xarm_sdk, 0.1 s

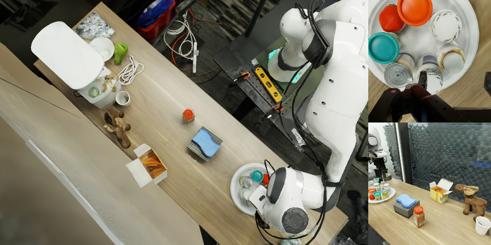R 531 363 122, 0 -1 -100, 65 76 -1, 67. Camera 677 96 1165, -12 -15 -98, -78 62 0
arm.set_servo_cartesian([531.3, 363.1, 122.2, -179.6, 0.1, 139.8])
arm.set_gripper_position(691)

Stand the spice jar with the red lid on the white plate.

arm.set_servo_cartesian([524.7, 323.4, 146.1, -180.1, -0.3, 141.5])
arm.set_gripper_position(693)
